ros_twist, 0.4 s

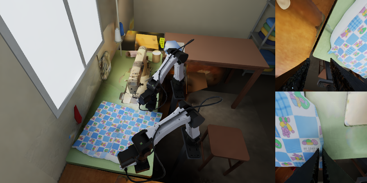R 236 -13 28, 1 2 -100, -27 -96 -2, 9. L 324 401 122, 2 1 -100, 25 -97 0, 53. Camera 337 680 964, -1 -68 -73, -100 1 0

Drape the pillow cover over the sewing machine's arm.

right_twist: {linear: {x: 0.000, y: 0.000, z: 0.001}, angular: {x: 0.00, y: 0.00, z: 0.01}}
right_gripper: {position: 0.000}
left_twist: {linear: {x: 0.001, y: 0.001, z: -0.002}, angular: {x: 0.01, y: 0.00, z: 0.01}}
left_gripper: {position: 0.054}
